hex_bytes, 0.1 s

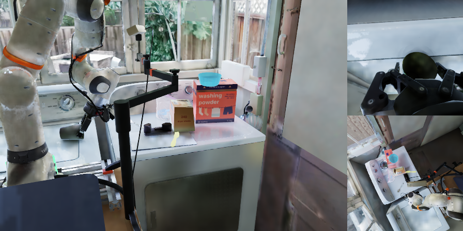R -454 537 1217, -52 84 -16, 25 -3 -97, 88. Camera 565, 0 34 94, 100 0 0

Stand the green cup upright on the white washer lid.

7F88008018037F87FE000
